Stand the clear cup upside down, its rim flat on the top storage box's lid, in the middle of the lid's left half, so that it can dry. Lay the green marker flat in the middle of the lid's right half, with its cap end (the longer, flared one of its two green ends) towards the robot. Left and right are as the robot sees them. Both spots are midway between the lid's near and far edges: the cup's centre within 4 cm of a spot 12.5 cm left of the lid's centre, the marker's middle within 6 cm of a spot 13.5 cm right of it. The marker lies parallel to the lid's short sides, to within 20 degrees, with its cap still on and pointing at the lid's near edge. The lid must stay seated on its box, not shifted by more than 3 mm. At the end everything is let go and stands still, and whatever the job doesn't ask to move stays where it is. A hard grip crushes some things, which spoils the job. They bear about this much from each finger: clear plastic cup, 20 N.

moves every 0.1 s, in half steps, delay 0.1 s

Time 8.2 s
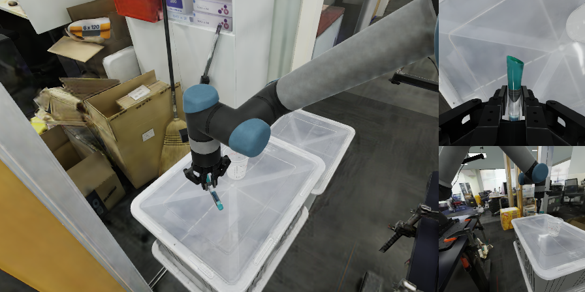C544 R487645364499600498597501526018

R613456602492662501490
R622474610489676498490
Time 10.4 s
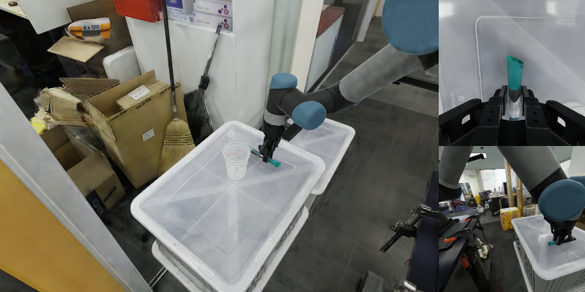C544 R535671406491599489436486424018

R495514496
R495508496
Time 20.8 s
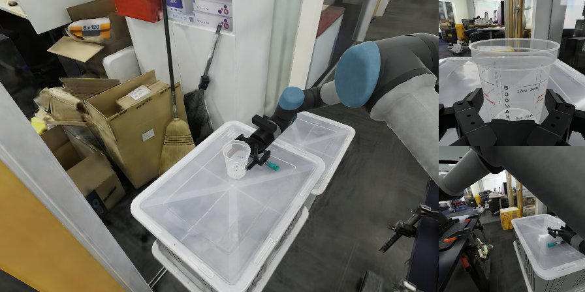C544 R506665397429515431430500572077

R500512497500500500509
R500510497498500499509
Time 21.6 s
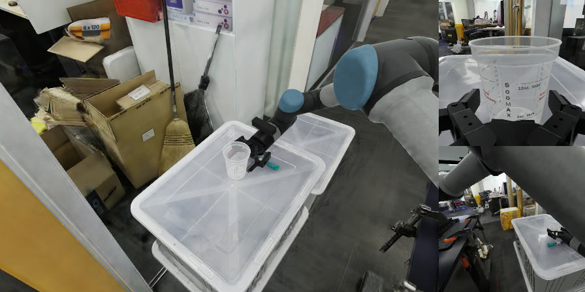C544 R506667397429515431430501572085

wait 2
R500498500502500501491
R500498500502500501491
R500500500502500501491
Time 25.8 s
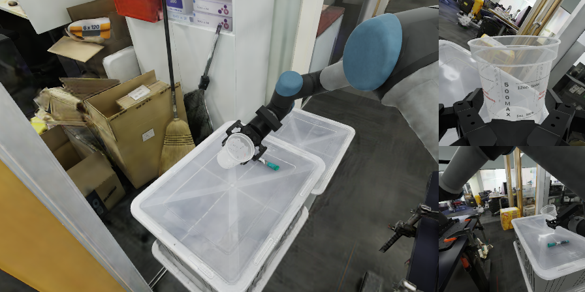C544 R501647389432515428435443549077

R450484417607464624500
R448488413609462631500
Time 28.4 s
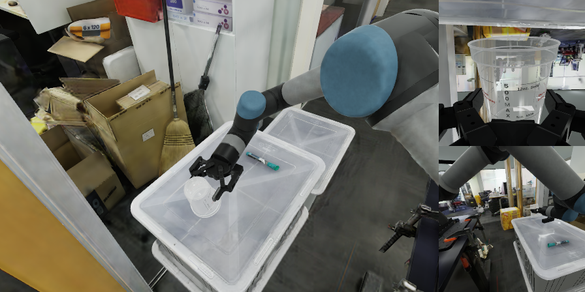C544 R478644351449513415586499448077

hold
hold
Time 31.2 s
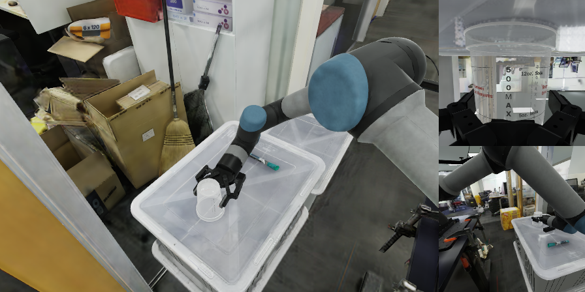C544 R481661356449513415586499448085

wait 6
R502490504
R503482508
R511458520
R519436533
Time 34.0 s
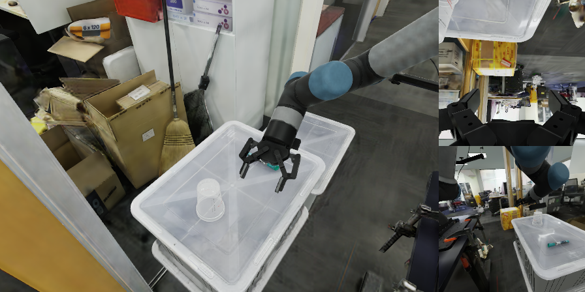C544 R516626343455549425586499448085

R503500500
hold
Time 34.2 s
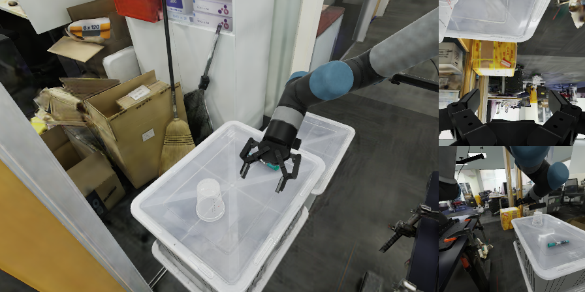C544 R516626342455549425586499448085

hold
hold
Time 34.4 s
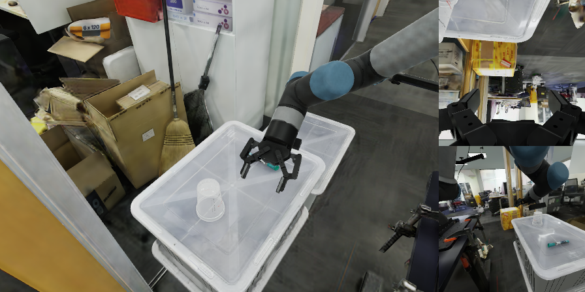C544 R516626342455549425586499448085

hold
hold
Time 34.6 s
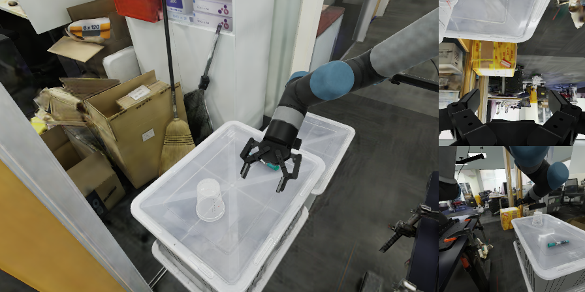C544 R517626342455549425586499448085

hold
hold
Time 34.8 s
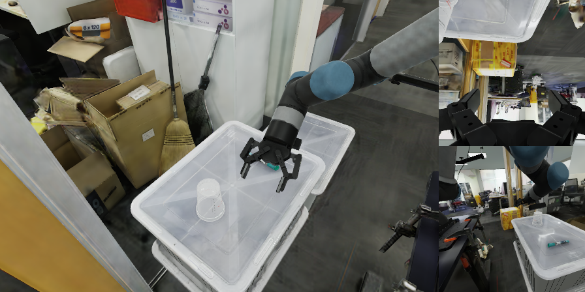C544 R517626342455549425586499448085

hold
hold
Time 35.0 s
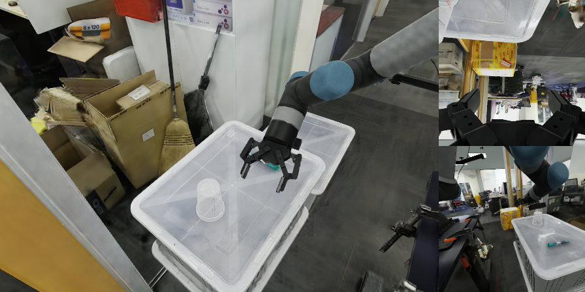C544 R517626342455549425586499448085

hold
hold
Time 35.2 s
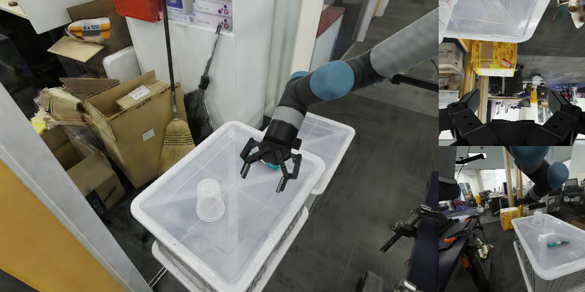C544 R517626342455549425586499448085

hold
hold
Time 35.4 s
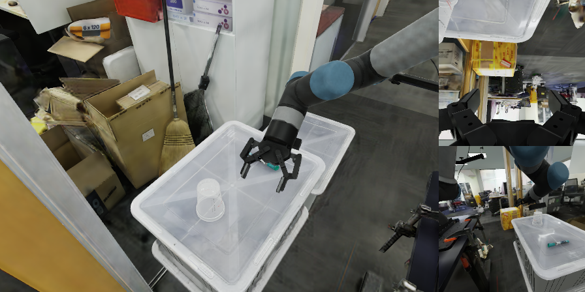C544 R516626343455549425586499448085

done
